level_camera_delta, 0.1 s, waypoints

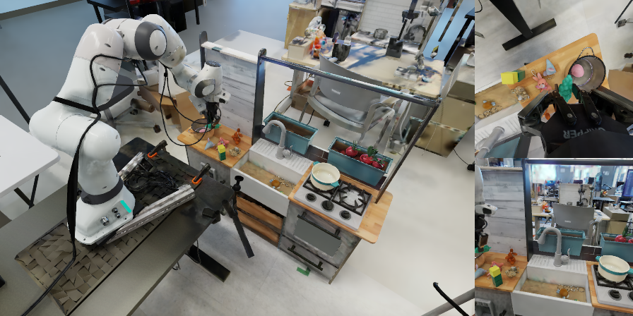R -143 870 1104, -10 100 1, -52 -6 85, 36. Camera 1152, 0 71 70, 100 0 0

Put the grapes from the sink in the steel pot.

R474500538495499500464
